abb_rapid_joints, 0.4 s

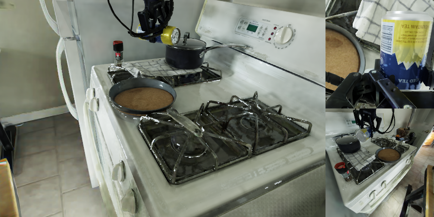R joints -7 13 28 -100 -8 123 93, 634 206 184, 18 5 -98, 93 33 18, 58. Camera 224 -365 350, 52 67 -54, 80 -59 4
MoveAbsJ [-7.4,12.7,27.9,-100.5,-8.4,122.5,93.3], vmax, fine, tool0;
g_MoveTo 58.1;

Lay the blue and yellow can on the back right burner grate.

MoveAbsJ [-11.3,15.2,27.0,-95.7,-7.0,117.5,79.4], vmax, fine, tool0;
g_MoveTo 18.6;
